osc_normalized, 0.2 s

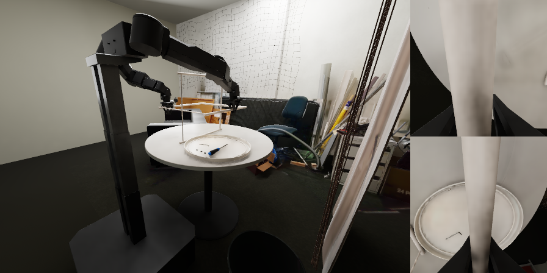R 617 -240 222, -9 -14 -99, 1 -99 14, 14. L 373 228 191, 8 0 -100, 0 -100 0, 34. Camera -384 -854 409, 71 63 -31, 67 -75 0

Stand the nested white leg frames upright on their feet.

[-0.002, -0.005, -0.006, 0.000, 0.000, 0.000, 1.00, 0.002, 0.002, -0.002, 0.000, 0.000, -0.007, 0.16]
